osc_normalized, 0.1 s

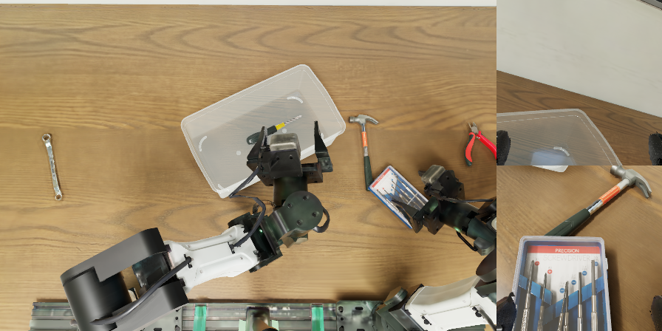R 262 -323 46, 61 56 -56, 71 -70 6, 85. L 319 -50 225, 100 -3 -4, -2 -95 31, 90. Camera 30 25 903, 31 0 -95, 1 -100 0

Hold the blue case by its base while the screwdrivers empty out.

[0.005, 0.005, -0.007, 0.001, 0.007, 0.000, -0.83, 0.000, 0.000, 0.000, 0.000, 0.000, 0.000, -0.92]
